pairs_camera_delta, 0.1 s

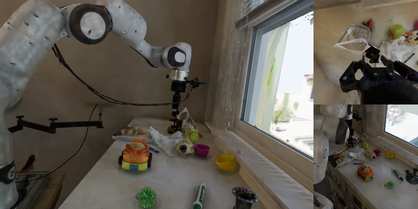R 92 48 905, -11 99 12, -20 10 -98, 65. Camera 266, 8 -99 -14

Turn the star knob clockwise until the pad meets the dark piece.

position x=+4 y=-8 z=-5 rotation rx=+1.2 ry=-1.1 rz=-1.9
